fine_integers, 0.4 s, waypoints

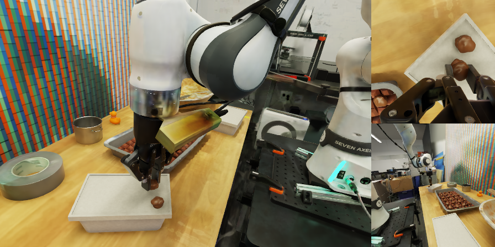R 408 378 99, 1 0 -100, 22 98 1, 20. Camera 213 680 414, 35 -83 -43, -90 -43 9
40772,37796,9870,3428,31100,99,2030

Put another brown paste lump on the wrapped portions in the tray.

40199,37272,10809,3549,31264,-1,1995
